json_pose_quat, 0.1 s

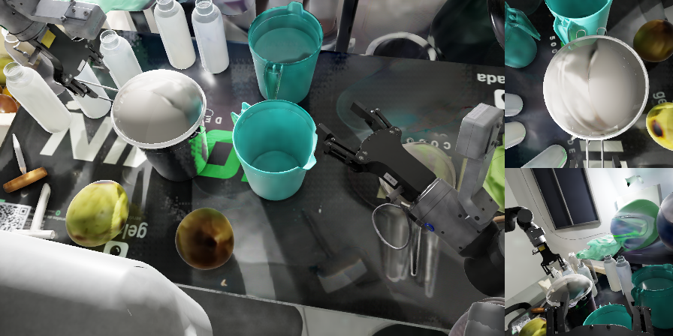R 364 -216 354, 57 82 1, 78 -54 -32, 69. L 435 223 243, 6 -32 -95, -99 11 -10, 46. Camera 46 -194 864, 40 15 -90, 23 -97 -6
{"right": {"position": [0.364, -0.216, 0.354], "rotation": [0.427, -0.668, -0.222, -0.568], "gripper": 0.069}, "left": {"position": [0.435, 0.223, 0.243], "rotation": [0.084, 0.653, -0.740, 0.140], "gripper": 0.046}}

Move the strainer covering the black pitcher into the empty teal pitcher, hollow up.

{"right": {"gripper": 0.070}, "left": {"position": [0.433, 0.214, 0.213], "rotation": [0.088, 0.649, -0.745, 0.128], "gripper": 0.047}}
